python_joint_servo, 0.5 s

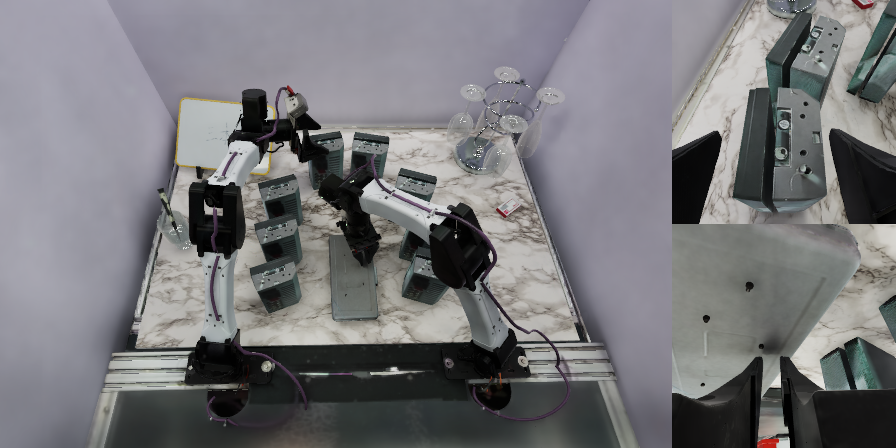R joints 45 128 108 -76 1 25, 255 -25 64, -7 -7 -100, 35 -94 4, 17. L joints -7 135 115 -2 68 20, 559 84 186, 22 -96 -16, -97 -22 1, 90. Camera -146 61 940, 50 -1 -87, -2 -100 1
right.servo_j([0.786, 2.226, 1.887, -1.323, 0.009, 0.436])
right.gripper.move(0.017)
left.servo_j([-0.118, 2.362, 2.008, -0.037, 1.195, 0.349])
left.gripper.move(0.090)

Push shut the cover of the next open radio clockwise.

right.servo_j([0.787, 2.194, 1.898, -1.283, 0.015, 0.422])
left.servo_j([-0.119, 2.361, 2.027, -0.066, 1.229, 0.357])
